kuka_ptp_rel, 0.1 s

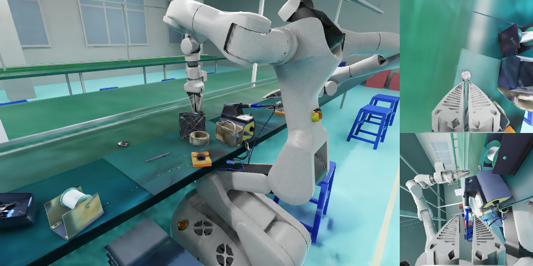R joints -163 -35 58 -129 117 -66 40, 153 -182 188, 47 87 -14, -22 -4 -97, 40. L joints -40 6 112 -79 -77 66 -37, 486 -56 98, -1 -9 -100, -99 -17 3, 10. Camera -287 745 462, 62 -67 -40, -73 -69 1

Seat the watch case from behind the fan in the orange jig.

R: GRIP(41.1)
L: PTP_REL {A1 0.43, A2 -1.09, A3 0.02, A4 1.16, A5 0.10, A6 0.37, A7 0.20}
L: GRIP(28.0)
